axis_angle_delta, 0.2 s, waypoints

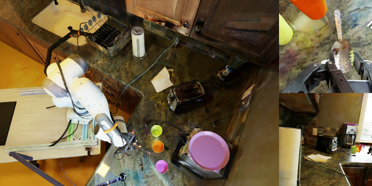R 366 -290 38, 61 -16 -77, -55 -79 -27, 37. Camera 388 -532 1287, 2 46 -89, 100 -6 -1

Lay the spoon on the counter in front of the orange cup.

position: -0.4 -0.5 -0.9; rotation: -0.32 0.92 0.22 2.1; gripper: 6.5
